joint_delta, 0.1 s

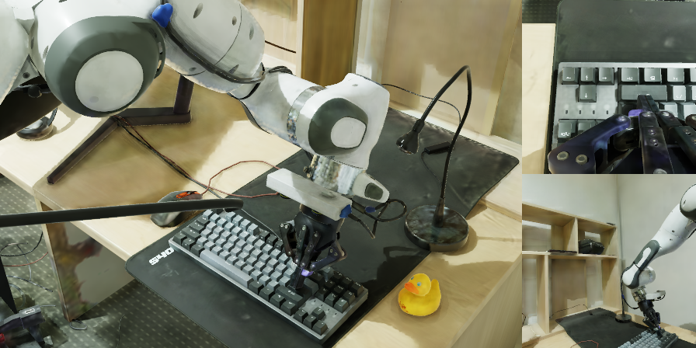R joints -21 45 9 -90 -17 107 -11, 546 -162 51, -47 -6 -88, -10 100 -1, 0. Camera -32 -697 814, 56 60 -57, 73 -68 0

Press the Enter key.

R491497508499500497495499
